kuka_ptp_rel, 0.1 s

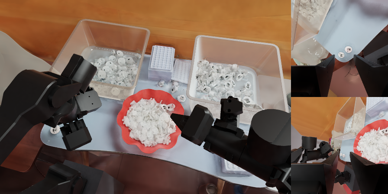R joints 59 72 55 -4 -7 66, 199 54 251, 39 85 -36, 20 -46 -87, 24. L joints -7 60 57 -79 -21 41, 172 352 152, 17 34 -92, -70 -62 -36, 40. Camera 27 82 636, 48 13 -87, 26 -97 -1

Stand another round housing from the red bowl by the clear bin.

R: PTP_REL {A1 0.52, A2 4.24, A3 5.03, A4 -5.75, A5 2.27, A6 0.53}
R: GRIP(25.1)
L: GRIP(40.7)
